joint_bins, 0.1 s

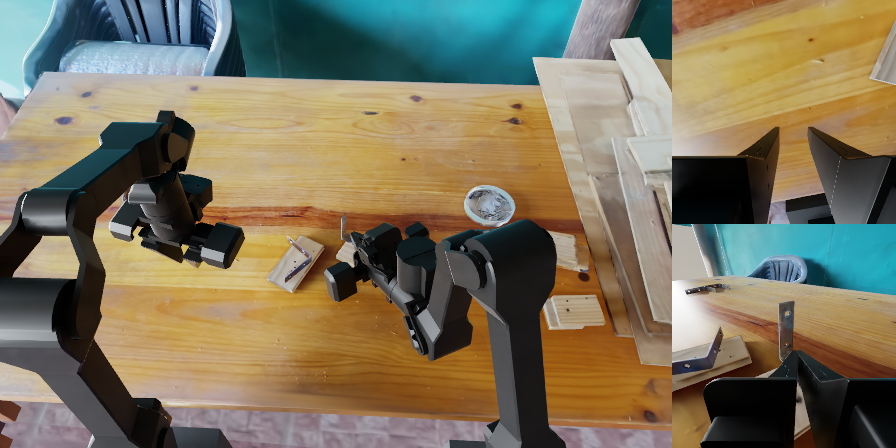R joints 25 124 29 80 -8 -2, 384 -21 29, 80 54 -25, 56 -83 0, 0. L joints 1 97 69 -62 0 16, 295 237 81, 0 0 -100, -26 -97 0, 25. Camera -115 -11 739, 60 3 -80, 5 -100 0

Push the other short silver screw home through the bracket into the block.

128 128 128 128 128 128 0 128 128 128 128 128 128 76
